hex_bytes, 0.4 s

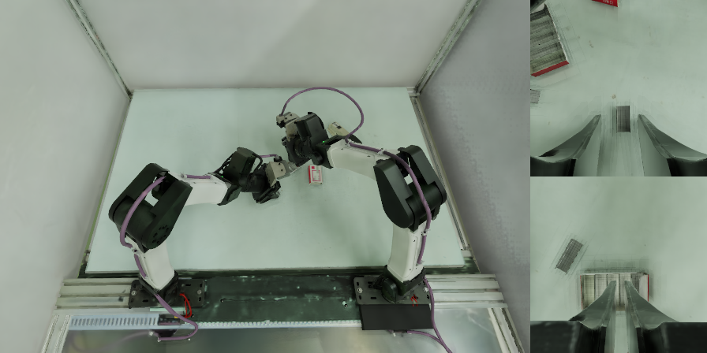R 83 821 522, -41 75 52, 79 0 62, 8. L 27 838 409, 78 58 24, 29 1 -96, 32. Camera 867, -1 88 48, 100 1 0

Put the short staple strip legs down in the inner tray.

800800800800800800EA88027F87FA80280A803A60
